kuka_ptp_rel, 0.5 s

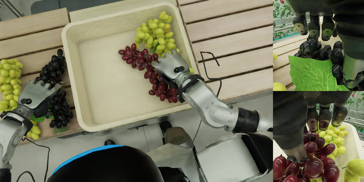R joints 5 -50 31 -46 -63 32 28, 228 -160 400, 9 -5 -99, -96 -26 -7, 44, tips -10 -76 136, -11 -138 139, 3 -89 86, 15 -87 85, 32 -94 83. L joints -21 72 -23 0 40 -29 -11, 287 164 363, -2 -14 -99, 75 -66 8, 81, tips -8 56 136, -10 157 131, 9 87 86, 22 90 85, 38 96 78. Camera 89 -20 1022, 19 -8 -98, -38 -93 0

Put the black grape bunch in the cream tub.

R: PTP_REL {A1 -19.82, A2 -1.79, A3 -7.99, A4 -2.39, A5 10.44, A6 1.89, A7 29.33}
R: GRIP(48.2)
L: PTP_REL {A1 0.05, A2 -0.67, A3 -0.48, A4 0.84, A5 1.06, A6 -0.07, A7 0.88}
L: GRIP(79.4)
